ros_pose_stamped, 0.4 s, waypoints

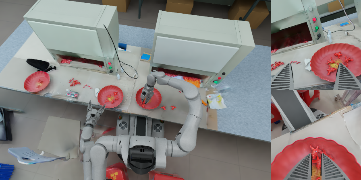R 444 -14 60, -22 13 -97, 53 85 0, 23. L 361 391 147, 92 3 -38, -10 -95 -30, 119. Camera -118 33 1321, 48 3 -88, 8 -100 0
right_pose: {position: {x: 0.4441, y: -0.0138, z: 0.0599}, orientation: {x: -0.272, y: -0.953, z: -0.034, w: 0.126}}
right_gripper: {position: 0.0231}
left_pose: {position: {x: 0.3611, y: 0.3909, z: 0.1472}, orientation: {x: -0.821, y: 0.124, z: -0.548, w: 0.099}}
left_gripper: {position: 0.1186}

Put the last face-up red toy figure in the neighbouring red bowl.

right_pose: {position: {x: 0.4429, y: -0.0172, z: 0.0418}, orientation: {x: -0.248, y: -0.960, z: -0.033, w: 0.128}}
right_gripper: {position: 0.0238}
left_pose: {position: {x: 0.3612, y: 0.3908, z: 0.1473}, orientation: {x: -0.821, y: 0.124, z: -0.548, w: 0.099}}
